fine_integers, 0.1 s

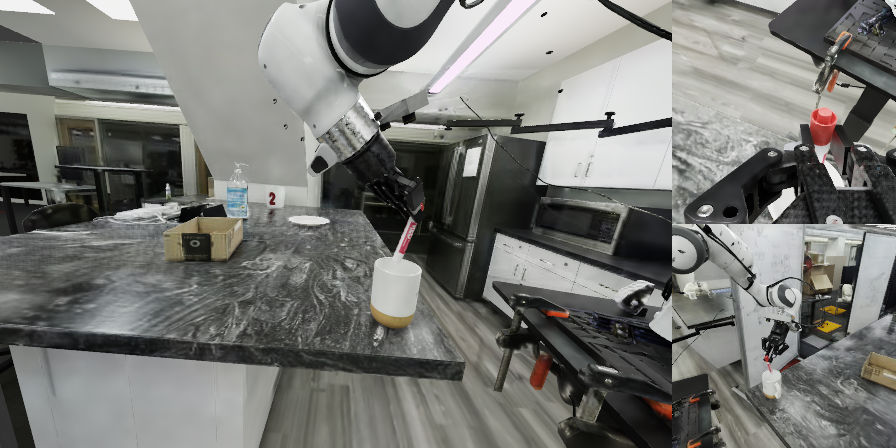R 463 -12 216, -62 -44 -65, -59 81 1, 18. Camera 503 425 273, 23 -95 -21, -97 -25 8
46270,-1185,21623,7137,-21823,3191,1767

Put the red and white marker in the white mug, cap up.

46522,-1238,16651,6996,-21742,3228,0
